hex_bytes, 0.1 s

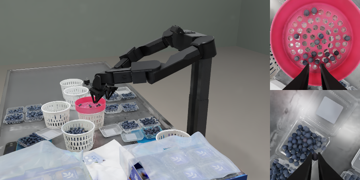R -194 768 1944, -21 95 -23, -75 0 66, 11. L -239 674 1652, -26 95 16, 50 -1 87, 21. Camera 858, 0 34 94, 100 0 0

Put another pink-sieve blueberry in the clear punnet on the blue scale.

800800800800800800E4C80A800828800800800C6F
